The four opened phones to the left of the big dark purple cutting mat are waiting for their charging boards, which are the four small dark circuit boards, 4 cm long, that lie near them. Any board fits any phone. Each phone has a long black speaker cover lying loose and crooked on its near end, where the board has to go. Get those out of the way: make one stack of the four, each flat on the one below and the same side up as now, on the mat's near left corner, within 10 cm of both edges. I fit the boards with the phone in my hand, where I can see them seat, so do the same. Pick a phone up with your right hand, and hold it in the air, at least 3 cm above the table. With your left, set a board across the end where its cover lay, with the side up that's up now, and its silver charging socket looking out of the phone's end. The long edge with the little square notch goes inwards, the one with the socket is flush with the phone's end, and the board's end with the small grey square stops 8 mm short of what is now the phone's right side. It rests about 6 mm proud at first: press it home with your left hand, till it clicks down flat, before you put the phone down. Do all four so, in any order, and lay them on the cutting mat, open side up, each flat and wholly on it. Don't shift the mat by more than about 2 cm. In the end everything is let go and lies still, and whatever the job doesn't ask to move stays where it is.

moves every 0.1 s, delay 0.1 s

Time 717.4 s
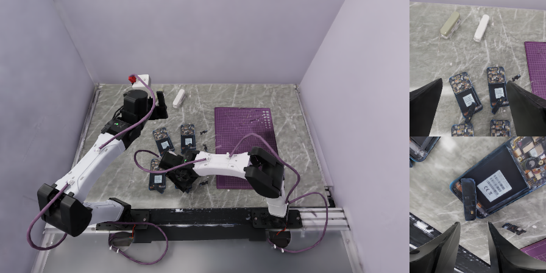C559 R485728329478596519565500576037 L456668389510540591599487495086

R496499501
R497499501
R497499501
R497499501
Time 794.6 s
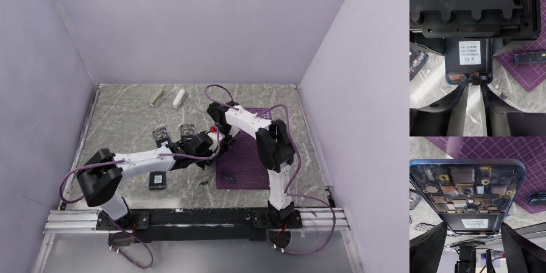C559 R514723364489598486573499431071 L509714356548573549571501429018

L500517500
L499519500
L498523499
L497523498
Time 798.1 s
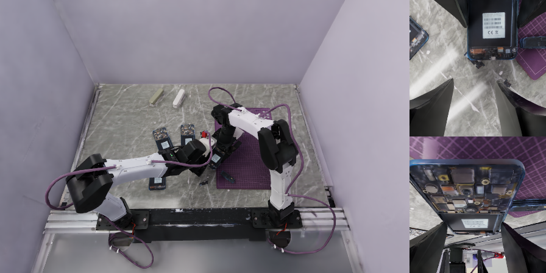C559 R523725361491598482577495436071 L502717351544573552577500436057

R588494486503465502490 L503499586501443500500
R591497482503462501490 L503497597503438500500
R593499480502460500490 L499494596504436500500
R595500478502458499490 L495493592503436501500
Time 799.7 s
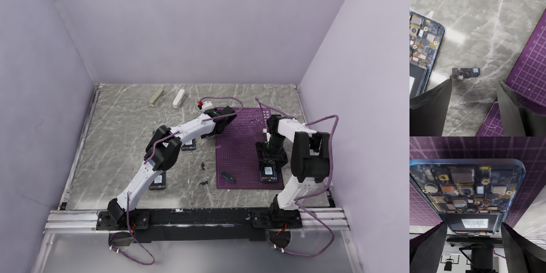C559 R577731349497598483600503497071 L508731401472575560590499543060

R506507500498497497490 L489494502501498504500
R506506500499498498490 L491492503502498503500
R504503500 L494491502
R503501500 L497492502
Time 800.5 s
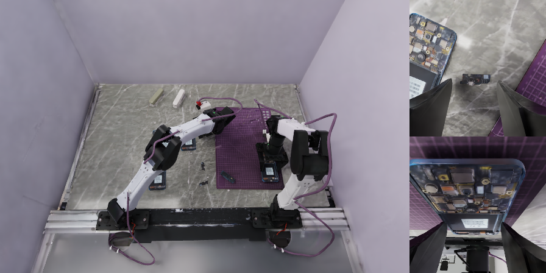C559 R579733350499598482600501500071 L505731402467572560589504545060

L504493501
L504493502
L503494502
L503495501
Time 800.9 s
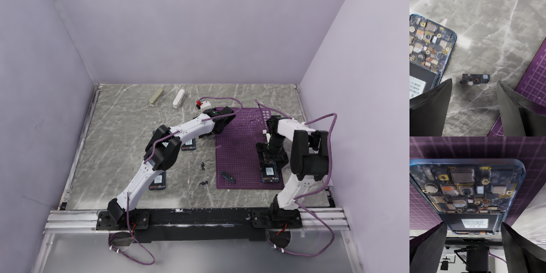C559 R579733350499598482600501500071 L505730402467572561589503545060

L502497500
L501498500
L501498499
L501498500
L501498500
hold
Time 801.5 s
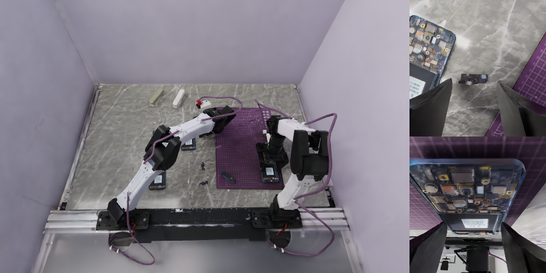C559 R579733350499598482600501500071 L505730402467572561589502545060

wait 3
L500504499
L500506499
L499509499
L498513498499499500500
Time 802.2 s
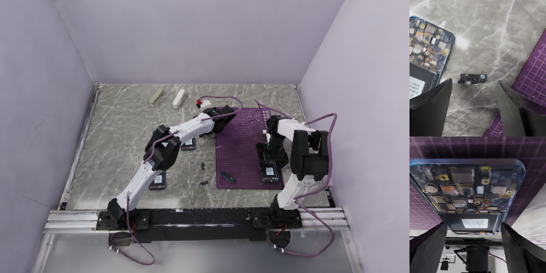C559 R579733350499598482600501500071 L506729402468572562589501545060

L498515498
L498515498
L498516498
L497517498
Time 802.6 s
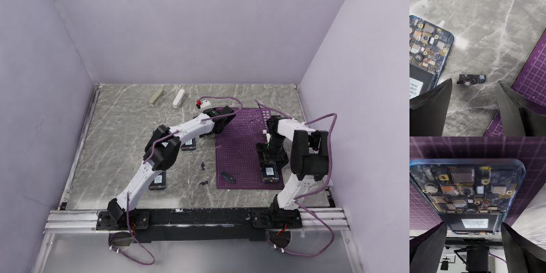C559 R579733350499598482600501500071 L506730402468572562589500545060

L498516498
L498515498
L497515498
L497515497
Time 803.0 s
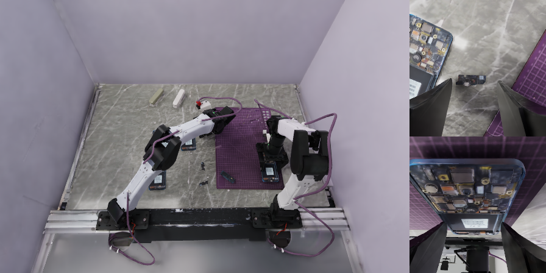C559 R579733350499598482600501500071 L506730403468572562589500546060

L497515497497499501500
L497515497497499501500
L497514497497500501500
L497513497497500502500
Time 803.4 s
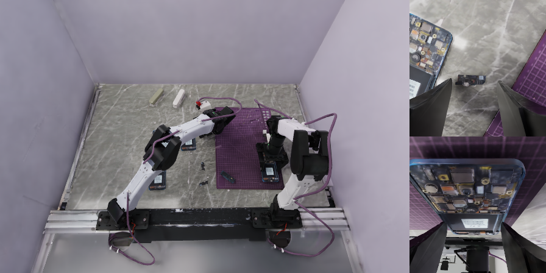C559 R579733350499598482600501500071 L506731403468572562589499546060

L497512498
L498509500
L498508500
L498508500
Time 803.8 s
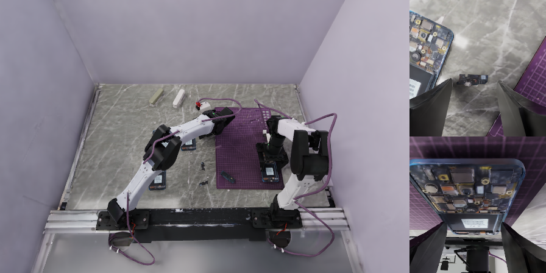C559 R579733350499598482600501500071 L505732402468572561589500546060

L499507499
L500504499
L500502499
hold
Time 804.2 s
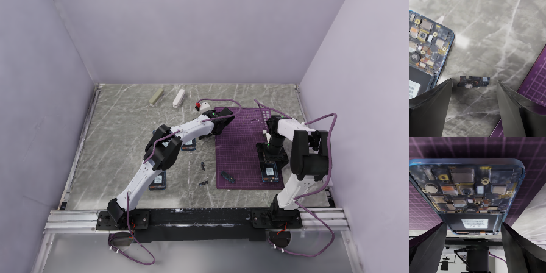C559 R579733350499598482600501500071 L505734402467573561589501546060

R499502500 L501502499500500500479
R499504499 L500502499500500500479
R499507499 L500502499500500500479
R499508500 L500502499500500501494
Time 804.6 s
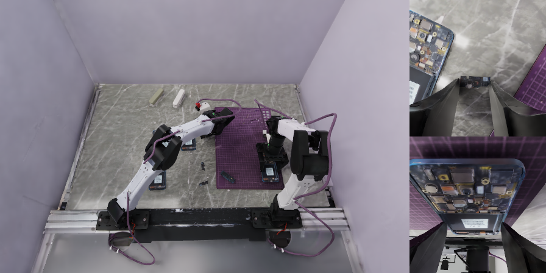C559 R579733349499598481600501499071 L505734402468573561589501546041

R499508503 L500501499500500501495
R499508505 L500501499500500501495
R499507505 L500493499499500501505
R499507504 L500485499
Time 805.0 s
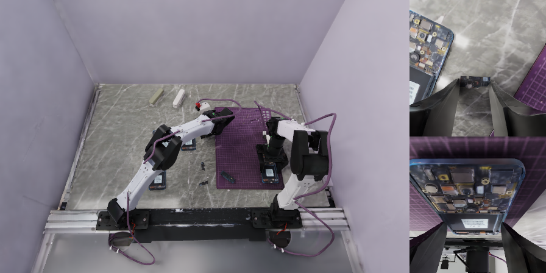C559 R579734348499598481600501500071 L505734402468573561589501546041

R499506503 L500469499
R499506503 L500454500
R499506503500500499514 L501451500
R499505503500500499514 L500457499
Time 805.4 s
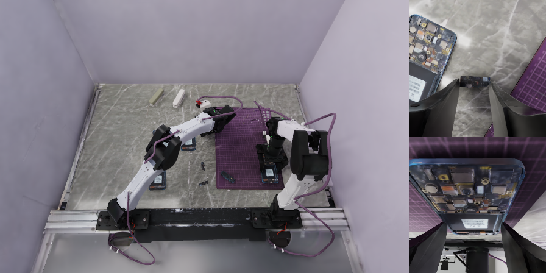C559 R579734349499598481600501500071 L505728403467573560589502546041

R499505502500500500513 L487473494500506500500
R499502502 L477481492500511500500
R500493502 L455480491501523499500
R500485501 L446461499505533494500
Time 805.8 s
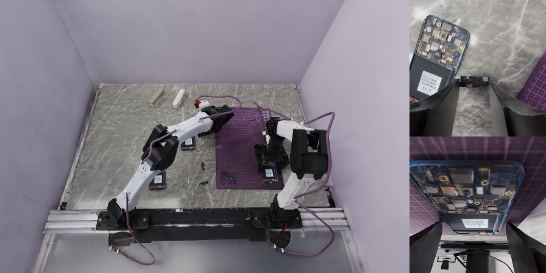C559 R579735349499598481600501499084 L499729398465575556590511542041

R500471501 L441448508509541489500
R500458501 L444443515512547486500
R498457504 L447450515513552487500
R497462503 L447461509512556490500
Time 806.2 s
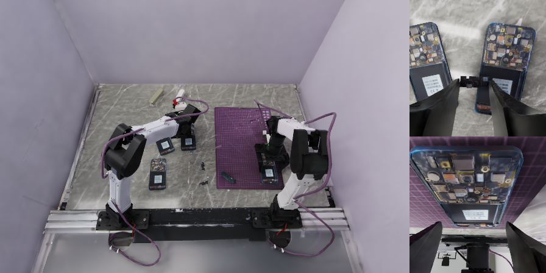C559 R579731349499598479600501499084 L473724393486580559599507514041

R484474498503500500500 L446466505511558493500
R471482495504500500500 L446466502512560493500
R447485495509499500500 L450468500512559494500
R430487494512499500500 L454471495512558494500
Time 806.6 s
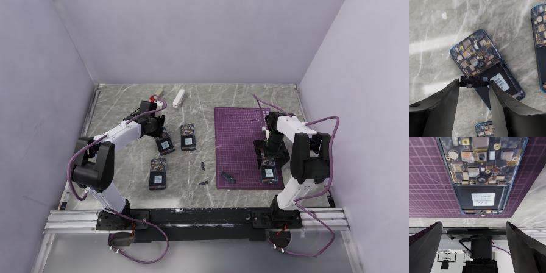C559 R575725349501598482600499500084 L448720392516580558597499474041

R419490493514501501500 L473480492511549496500
R415492495516504502500 L489484491510540496500
R415494497517507503500 L506482499510529496500
R415493499517508503500 L513482504509521497500
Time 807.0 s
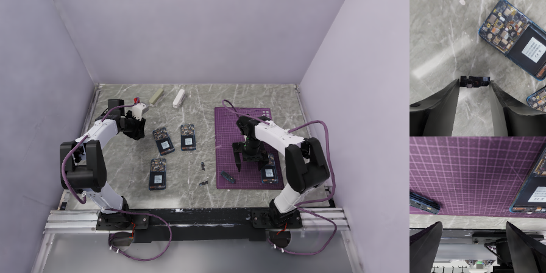C559 R551724346503600493600498508084 L433720389538578549582496443041

R413492503518508504500 L512482507508514497500
R412490509520508503500 L509483508508509497500
R410492511520508503500 L508483508507507497500
R412493510520507502500 L507483508507506497500
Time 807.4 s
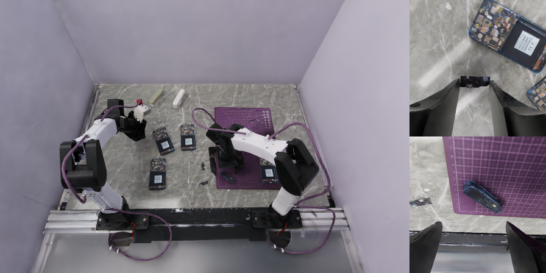C559 R525723341501600505600498508084 L435719388544577546575497434041

R413492509520507502500 L506484508506505497500
R413491509520506503500 L504487506505503498500
R414490509520506503500 L502492503503501499500
R417490507519505502500 L500495500
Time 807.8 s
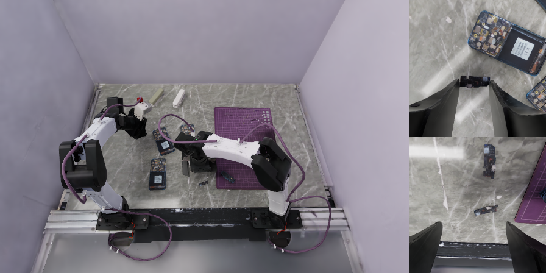C559 R497724341500598520600499508084 L436716390548574547572498430041

R419490506519505501500 L499496500
R422490504519504500500 L499496500
R433493504518504499500 L499497500
R444496504516503498500 L499497500
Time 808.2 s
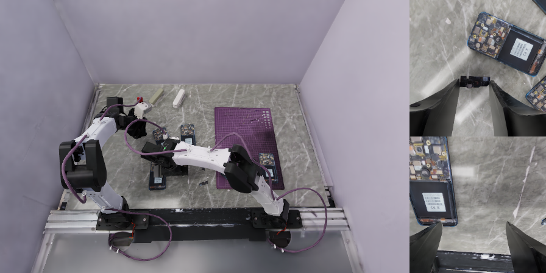C559 R468724340496594534600501507084 L437716390549573547571498430041

R468503507512504496500
R485509509509503496500
R500511509507503495500 L499502500
R503508510506502496500 L499502500
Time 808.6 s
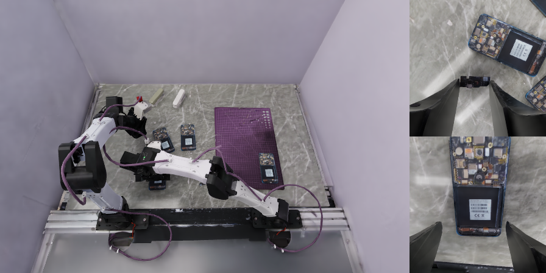C559 R454729339497591541600500507084 L437715390549573548571499430041

R499502510506502499500 L499502500
R497498510506501501500 L499502500
R497494509505501501500 L499502500
R496491509505501502500 L499502500
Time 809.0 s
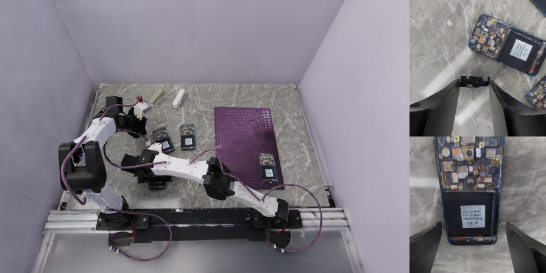C559 R455733339501591542600497506084 L437715390549573548571499430041

R497491509505501502500 L499502500
R497491509505501502500 L499502500
R497491509505501502500 L499502500
R497492508505501502500 L499502500
R496492506504501502500 L500502499
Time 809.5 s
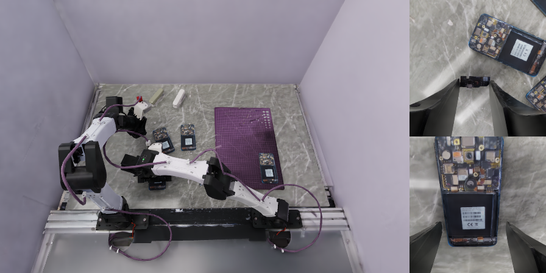C559 R455732340501590543600496505084 L436715391548573549571499430041

R496493505503500502500 L500502499
R497494503 L500502499
L500502499
L501502499
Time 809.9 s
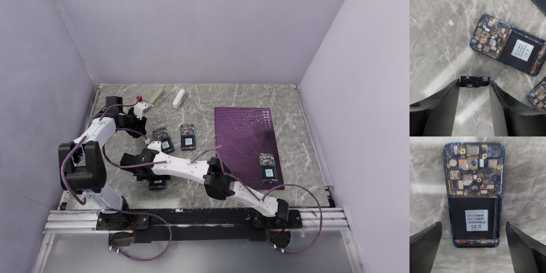C559 R454731342499589546600498505084 L436715391548573549572499430041

L500502499
L500502499
L500502499
R501501499 L500502499
R501501499 L500502499
R502501499
R502500499
R501501499
R500498499
R499497499
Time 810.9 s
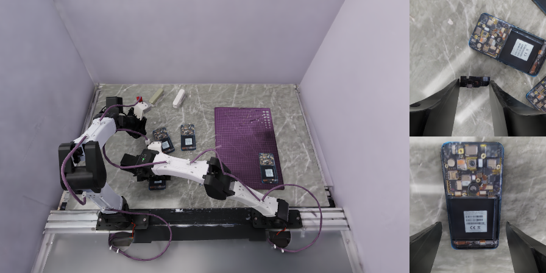C559 R454731342500589546600497505084 L436715390548573549572499430041

R499497499
R500497499
R499497499
R500498499
R499500500
R499502500
R499505501
R499507502
R499509502
R500511501
R500510501
R500509501
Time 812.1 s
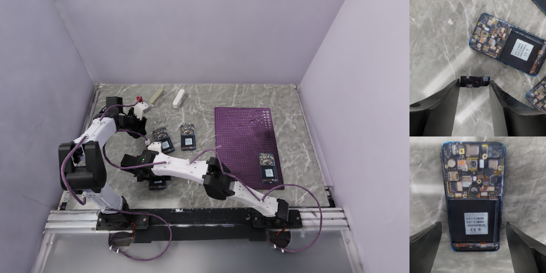C559 R454733342500589546600497505084 L436715390548573549572499430041

R499506502
R499506501
R500505501
R501505501
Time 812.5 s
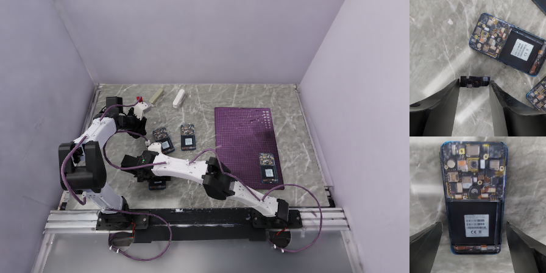C559 R454734342500588547600498505084 L436715390548573549572499430041

R501505501
R501504501
R501502501
R501502501
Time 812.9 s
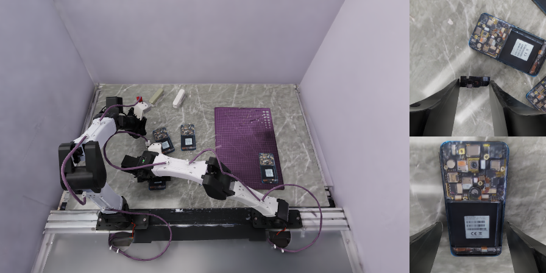C559 R454734342499588547600498505084 L436715390548573549572499430041

R501502501
R502502501
R502502500
R501502499
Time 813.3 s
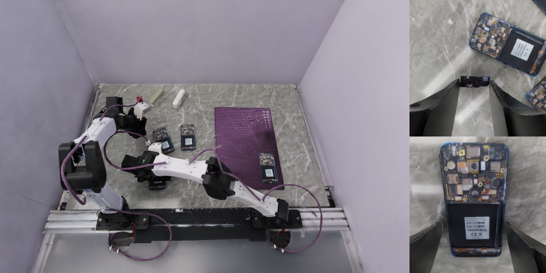C559 R454735342499588547600498505084 L436715390548573548572499430041

R501502499
R502502499
R501502499499501499487
R501502499499501499487
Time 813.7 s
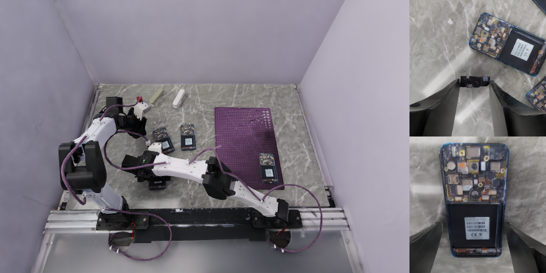C559 R454735342499588547600499505083 L436715390548573548572499431041

R501502499499500499491
hold
hold
hold
R499501499500500500460
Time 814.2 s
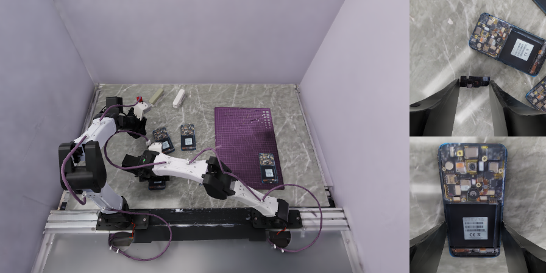C559 R454734342499589546600498505072 L436715390548573548572499431041

R499502500500500500460
R499502500500500500460
R499502500500500501460
R499502500500500500460
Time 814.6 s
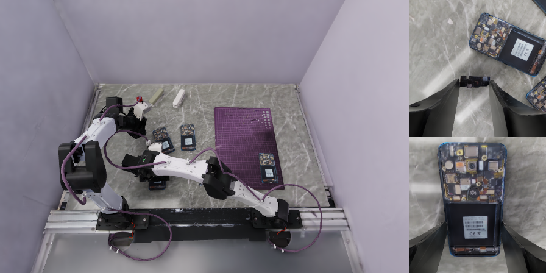C559 R454734342499589546600498505071 L436715390548573548572499431041

hold
R500501500
R503492499
R506483498
R511468496
R515453495
R516449495
R514446496
R517450504502501505490
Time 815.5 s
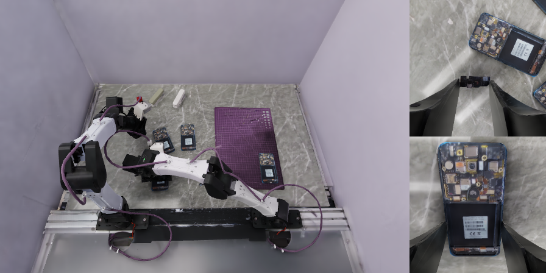C559 R458732341504590544600493505071 L436715390548573548572499431041

R524457511502501507490
R546465523502501506490
R558470535503501507490
R563472543504501509490
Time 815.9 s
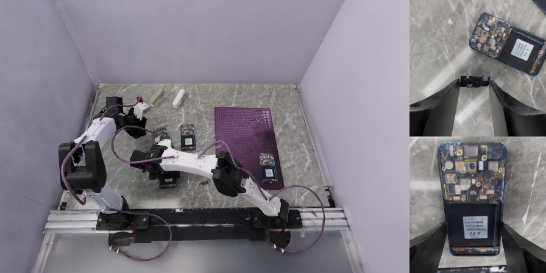C559 R470727342508590542599490504071 L436715390548573548572499431041

R561473546505500511490
R559476545506498511490
R559479543506497510490
R561481542506496508490
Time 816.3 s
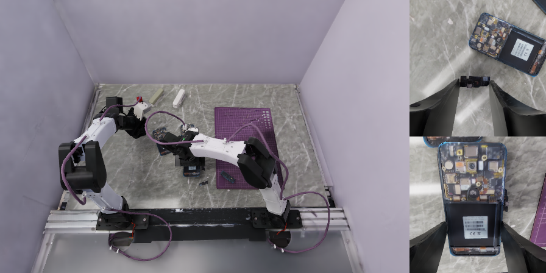C559 R495724355508591542600492498071 L436715390548573548572499431041

R562483543506496507490
R564483543506495507490
R564484543506495506490
R556488538506494506490
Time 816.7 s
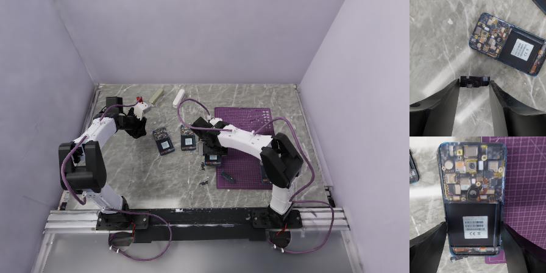C559 R519723367507591541600494496071 L436715390548573548572499431041

R547493533506494505490
R526502522506493505490
R510509514506493504490
R497509508506493504490
